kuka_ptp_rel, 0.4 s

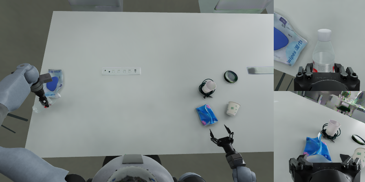R joints -130 55 72 103 29 17 -23, 263 -537 84, 89 6 -46, 24 -91 33, 87. L joints -55 -37 124 -67 -37 28 68, 426 552 89, -24 13 -96, -85 -51 14, 55. Camera 146 -2 1090, 34 -3 -94, -1 -100 3

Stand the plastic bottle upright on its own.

R: PTP_REL {A1 7.79, A2 -4.00, A3 0.55, A4 6.07, A5 8.33, A6 -23.18, A7 12.84}
R: GRIP(88.0)
L: PTP_REL {A1 -6.33, A2 11.33, A3 -2.23, A4 -0.85, A5 -6.84, A6 -6.06, A7 -5.77}
L: GRIP(48.1)
